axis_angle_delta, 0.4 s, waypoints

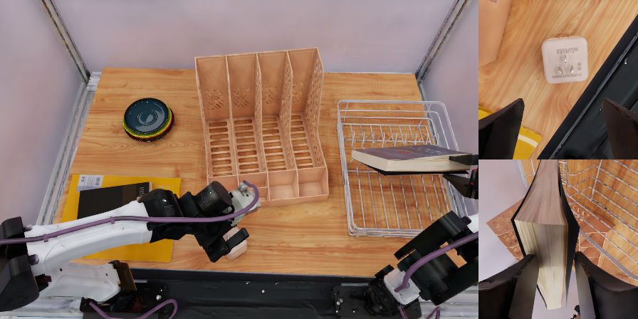R 242 -445 252, 72 17 -67, -68 3 -73, 37. L 125 72 123, 26 -44 -86, -86 -51 0, 77. Camera -172 8 961, 52 2 -86, 2 -100 -1

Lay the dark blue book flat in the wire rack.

right position: -0.3 -0.1 -6.3; rotation: -0.70 0.03 -0.72 11.0; gripper: 0.0
left position: 0.7 -1.9 -5.7; rotation: 0.02 0.03 1.00 4.4; gripper: 7.7
